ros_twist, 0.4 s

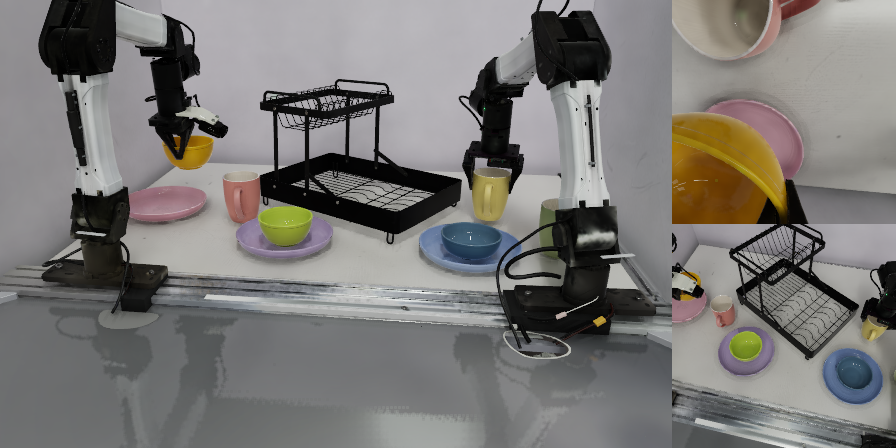R 395 -303 86, 16 -4 -99, 20 98 0, 81. L 303 366 166, 11 0 -99, -99 4 -11, 4. Camera -853 -112 498, 92 11 -38, 12 -99 0

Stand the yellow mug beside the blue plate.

right_twist: {linear: {x: 0.000, y: 0.001, z: 0.025}, angular: {x: 0.00, y: 0.00, z: 0.00}}
right_gripper: {position: 0.040}
left_twist: {linear: {x: 0.037, y: 0.080, z: -0.065}, angular: {x: -0.01, y: 0.02, z: 0.30}}
left_gripper: {position: 0.000}
